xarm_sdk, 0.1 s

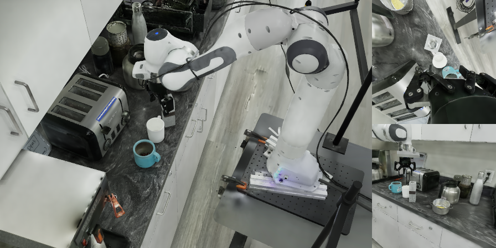R 503 114 181, 2 3 -100, -90 44 0, 84. Camera -20 952 1315, 27 -56 -78, -90 -44 0
arm.set_servo_cartesian([503.2, 114.2, 180.5, -179.8, 1.9, -116.0])
arm.set_gripper_position(812)

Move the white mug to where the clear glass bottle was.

arm.set_servo_cartesian([521.8, 128.6, 118.3, -179.9, 0.1, -112.5])
arm.set_gripper_position(850)
